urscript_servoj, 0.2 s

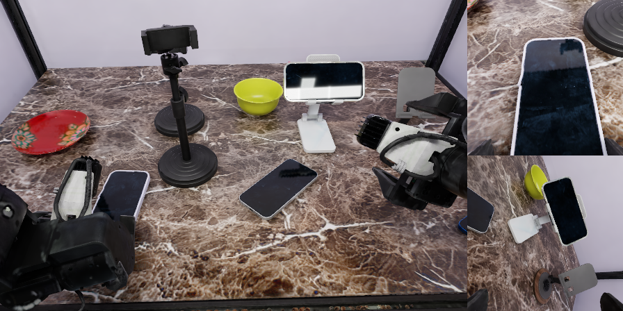R joints 82 56 20 -2 58 -29, 187 -199 152, 91 24 -33, 40 -38 83, 94. L joints -82 83 17 -12 -52 -70, 157 236 18, 79 -3 -61, -7 -100 -5, 94. Camera -157 32 435, 75 -1 -66, -2 -100 -1
servoj([1.4259, 0.9725, 0.3460, -0.0280, 1.0122, -0.5108]) # right
rq_move(2) # right
servoj([-1.4232, 1.4463, 0.3043, -0.2038, -0.9050, -1.2205]) # left
rq_move(3) # left

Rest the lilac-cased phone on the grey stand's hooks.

rq_move(0) # right
servoj([-1.4084, 1.4412, 0.3044, -0.1648, -0.8542, -1.1989]) # left
rq_move(0) # left
